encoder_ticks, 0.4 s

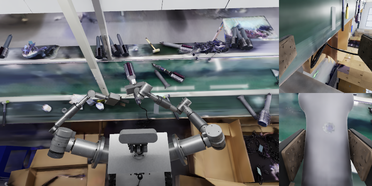R joints 159 -105 -112 -93 6 105 43, 490 32 268, 72 17 -68, 24 -97 1, 45. L joints 64 80 -65 -94 -92 61 -27, 391 105 110, -11 -88 -46, -5 -46 89, 73. Camera -130 -6 1287, 46 -1 -89, -3 -100 -1
3854,852,779,985,2112,3241,2543,45,2774,2959,1307,980,996,2742,1744,73

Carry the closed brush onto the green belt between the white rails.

3856,856,786,1203,2148,3012,2470,0,2774,2959,1307,980,996,2742,1744,74
